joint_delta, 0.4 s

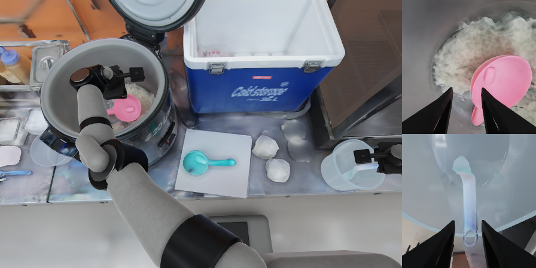R joints -74 73 -105 -94 4 19 -41, 285 -440 133, -3 -18 -98, 99 -12 -1, 36. L joints -54 37 -30 -34 -22 -13 -67, 571 433 200, 22 -12 -97, -96 -19 -19, 39. Camera 94 183 900, 40 -2 -92, -4 -100 1

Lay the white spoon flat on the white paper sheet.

R548473515537500488527474 L559478612477402510492461
